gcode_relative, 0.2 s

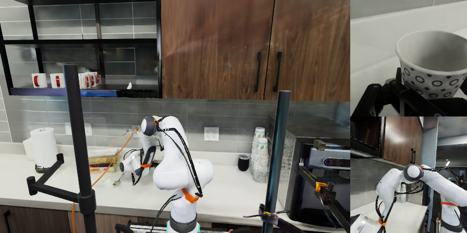R 679 226 64, 75 -61 -27, -63 -78 2, 77. Camera -768 -43 827, 96 10 -26, 10 -99 0

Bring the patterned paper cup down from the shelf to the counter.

G91 G1 X-0.6 Y0.4 Z-0.1 A0.0 B0.0 C0.0 S87.6
